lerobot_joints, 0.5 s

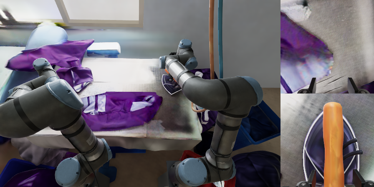R joints -81 -120 -86 -65 90 -22, 675 -323 113, 0 0 -100, 51 -86 0, 62. L joints -53 -102 -111 -57 90 231, 494 493 110, 0 0 -100, 25 97 0, 55. Camera -82 -28 992, 56 -2 -83, -1 -100 2
{"right_j1.pos": -81.4, "right_j2.pos": -119.6, "right_j3.pos": -85.7, "right_j4.pos": -65.1, "right_j5.pos": 90.0, "right_j6.pos": -22.1, "right_grip.pos": 71, "left_j1.pos": -53.3, "left_j2.pos": -102.3, "left_j3.pos": -110.8, "left_j4.pos": -57.0, "left_j5.pos": 90.0, "left_j6.pos": 230.8, "left_grip.pos": 62}

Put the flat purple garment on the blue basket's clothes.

{"right_j1.pos": -81.4, "right_j2.pos": -114.9, "right_j3.pos": -75.8, "right_j4.pos": -79.7, "right_j5.pos": 90.0, "right_j6.pos": -22.2, "right_grip.pos": 71, "left_j1.pos": -53.5, "left_j2.pos": -108.8, "left_j3.pos": -116.6, "left_j4.pos": -44.6, "left_j5.pos": 90.0, "left_j6.pos": 230.1, "left_grip.pos": 63}
